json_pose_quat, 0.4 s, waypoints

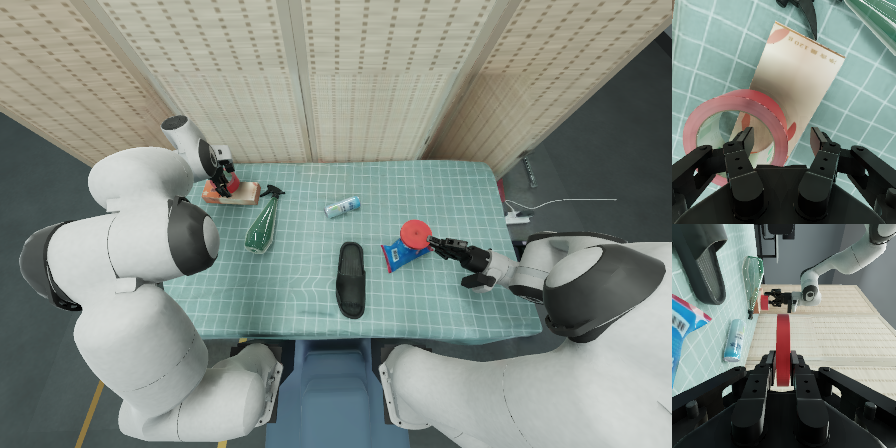R 374 -314 194, 42 91 0, 0 0 100, 15. L 632 425 88, -1 2 -100, -93 -36 0, 60. Camera 150 -21 876, 38 1 -92, 1 -100 -1
{"right": {"position": [0.374, -0.314, 0.194], "rotation": [0.154, 0.153, 0.689, 0.691], "gripper": 0.015}, "left": {"position": [0.632, 0.425, 0.088], "rotation": [0.006, -0.826, 0.564, 0.010], "gripper": 0.060}}

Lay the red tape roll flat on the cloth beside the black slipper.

{"right": {"rotation": [0.155, 0.157, 0.690, 0.690], "gripper": 0.000}, "left": {"position": [0.634, 0.429, 0.082], "rotation": [0.001, -0.830, 0.557, -0.001]}}
